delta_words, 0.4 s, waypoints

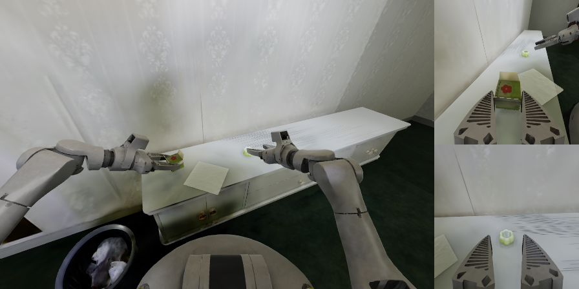R 193 471 610, -31 47 83, 94 0 35, 81. L -197 475 519, 61 57 55, 67 0 -75, 69. Base. Camera 989, 0 59 81, 100 0 0

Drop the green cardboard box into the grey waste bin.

R open 1 L left 100 up 1 near 112 tipnear 3 ccw 2 tipleft 2 close 2 B500500500
